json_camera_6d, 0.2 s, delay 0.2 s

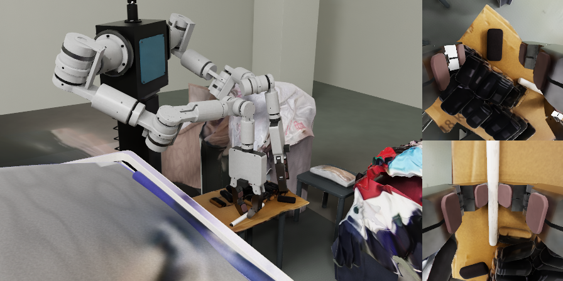R 147 304 1856, 2 94 34, -75 -21 63, 19. L 316 182 1966, 18 94 30, -25 34 -91, 102. Camera 940, 0 -94 -34
{"right": {"position": [0.147, 0.304, 1.856], "rotation": [-0.663, 0.267, -0.700, -0.749, -0.213, 0.628], "gripper": 0.019}, "left": {"position": [0.316, 0.182, 1.966], "rotation": [0.950, -0.090, -0.297, -0.252, 0.337, -0.907], "gripper": 0.102}}

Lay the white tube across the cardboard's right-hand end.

{"right": {"position": [0.144, 0.272, 1.846], "rotation": [-0.675, 0.260, -0.690, -0.737, -0.218, 0.639], "gripper": 0.019}, "left": {"position": [0.312, 0.183, 1.963], "rotation": [0.950, -0.086, -0.301, -0.257, 0.334, -0.907], "gripper": 0.102}}
